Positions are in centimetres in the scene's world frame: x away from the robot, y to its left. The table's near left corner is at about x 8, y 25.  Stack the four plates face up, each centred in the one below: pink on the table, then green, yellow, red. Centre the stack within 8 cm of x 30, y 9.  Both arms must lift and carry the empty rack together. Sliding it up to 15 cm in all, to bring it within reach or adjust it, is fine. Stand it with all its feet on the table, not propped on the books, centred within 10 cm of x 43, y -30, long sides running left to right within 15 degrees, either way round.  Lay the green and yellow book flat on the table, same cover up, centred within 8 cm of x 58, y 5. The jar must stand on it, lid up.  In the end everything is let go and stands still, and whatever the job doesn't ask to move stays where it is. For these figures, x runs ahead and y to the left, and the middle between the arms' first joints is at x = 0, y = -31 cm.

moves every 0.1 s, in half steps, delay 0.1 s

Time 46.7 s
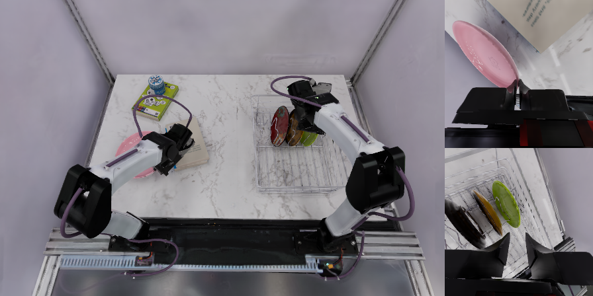C560 R577694381549574545584471455034 L437714354472589535570544444005

L448510477497504523496
L450510474495504521496
L450510474495504521496
L452510472495502521496
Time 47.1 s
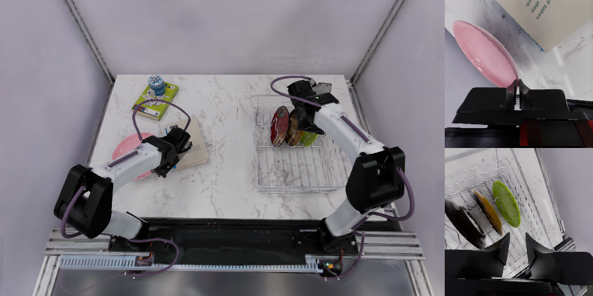C560 R577694381549574545584471455034 L434716354468588536569547445005

L452510472495502521496
L456506474495502521496
L460502475492504519496
L464498474492504517496
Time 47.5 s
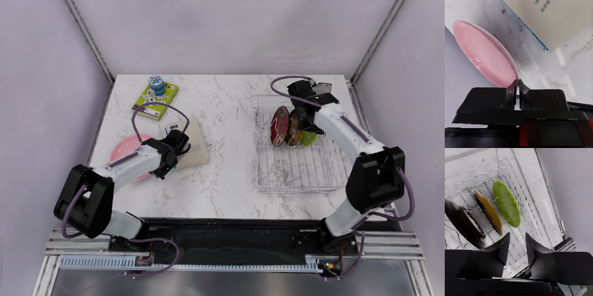C560 R577694381549574545584471455034 L432718353466587536568549446005

L464500474492504517496
L464500472492504517496
L464500472492502517496
L468498474492502515496
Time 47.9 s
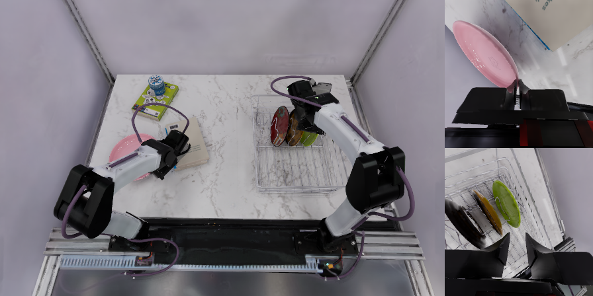C560 R577694381549574545585471455034 L431718353465586536567550445005

L478494483493502511496
L486496488495502507496
L493500491
L497502492
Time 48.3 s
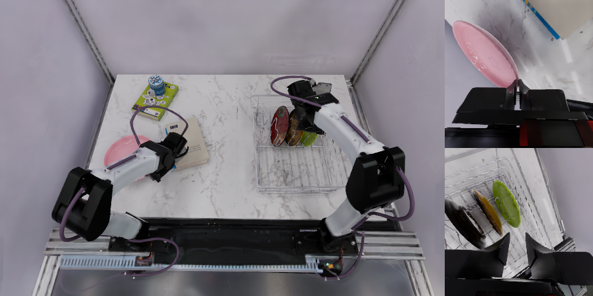C560 R577694381549574545585471455034 L428718351461585535563552443005

L499502496
hold
hold
hold
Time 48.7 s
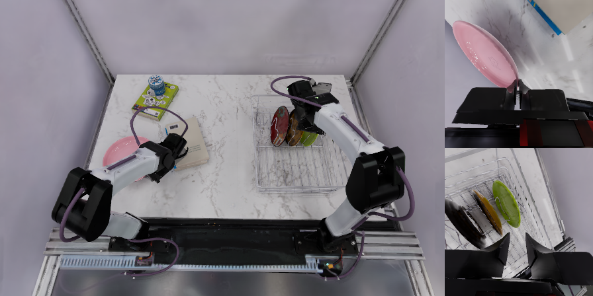C560 R577694381549574545585471455034 L428718350460585534563552442005

R507508507 L502512500
R514516514502498498500 L502524498502500500496
R523530523 L502540498502500502496
R534544528499496496500 L504550501
R534550532 L507550509
R531554536 L510550511
